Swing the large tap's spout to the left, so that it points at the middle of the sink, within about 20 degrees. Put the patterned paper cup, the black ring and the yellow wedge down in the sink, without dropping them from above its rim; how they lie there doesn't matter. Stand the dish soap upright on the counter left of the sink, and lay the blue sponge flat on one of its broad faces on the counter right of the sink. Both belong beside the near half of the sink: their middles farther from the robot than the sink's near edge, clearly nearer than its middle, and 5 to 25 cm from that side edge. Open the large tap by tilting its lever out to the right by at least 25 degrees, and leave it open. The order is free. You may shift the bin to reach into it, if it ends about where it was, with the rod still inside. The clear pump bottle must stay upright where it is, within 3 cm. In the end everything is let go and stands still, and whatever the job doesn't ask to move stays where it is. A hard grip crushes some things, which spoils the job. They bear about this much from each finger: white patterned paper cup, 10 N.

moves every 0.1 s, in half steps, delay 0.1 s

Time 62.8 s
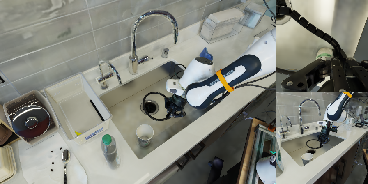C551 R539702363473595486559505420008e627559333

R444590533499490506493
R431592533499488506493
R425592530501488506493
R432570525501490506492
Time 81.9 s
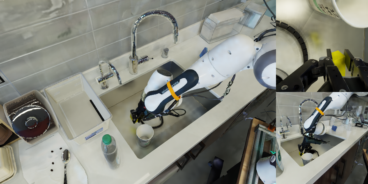C551 R497722367466592481416461462028e597586343

R466544511
R468534511
R470530511
R472528510
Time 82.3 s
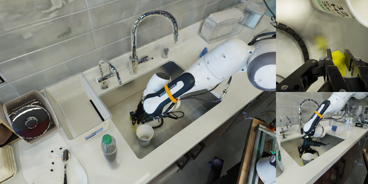C551 R496727367466592481416461463028e595590344

R472528510
R473530510
R473530510
R473528510503496503490
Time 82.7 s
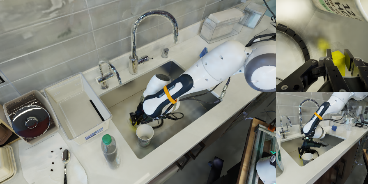C551 R496729367466592481416461463028e594592345

R473522510503496505490
R473518510503496505490
R473514510503496505523
R473512508503496503523
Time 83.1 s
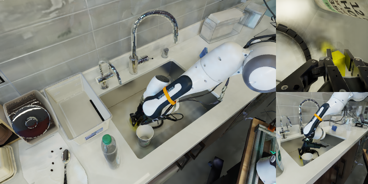C551 R496731368465592482416461463028e594593345

R473510508501496504523
R473510508501496504515
R477512507501496504505
R485510505
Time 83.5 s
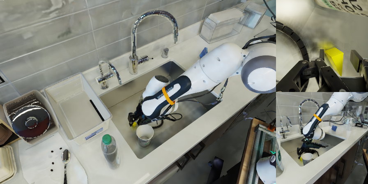C551 R494732368464592482416460462051e593594345

R493508504
hold
hold
R504494499
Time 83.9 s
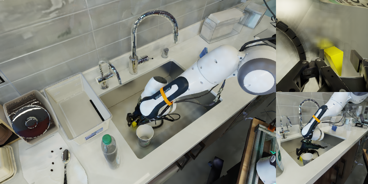C551 R492733369463591482417459461051e592597346

R503494497
R505496497
R505496497
R505496497
R505496497
R505496497
R505496497
R505496497
R506496499
R506496499
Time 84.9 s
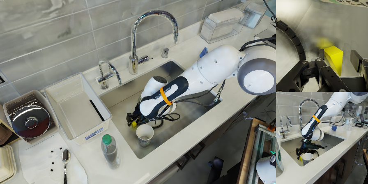C551 R492733369464591481417459461051e592597346

R506498499
R505498497
R503500497
hold
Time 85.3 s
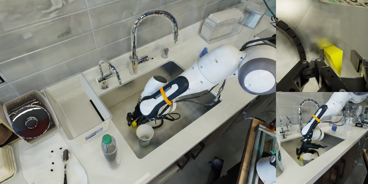C551 R492733369464591481417459461051e592596346

hold
hold
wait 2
R510458506504498501512
R521416512506496501512
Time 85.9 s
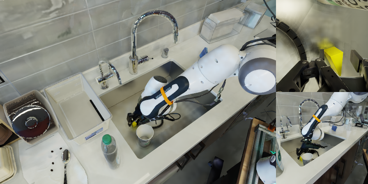C551 R493732368464591481417459461052e593595345

R543384528513486505510
R565370537520478506500
R589372544524472507500
R602382546524468509500
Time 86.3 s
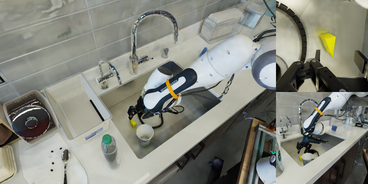C551 R496718373462591486421460454063e598585343

R608390546524468509500
R607396549524468509500
R605400549524470507500
R602400548524472505500
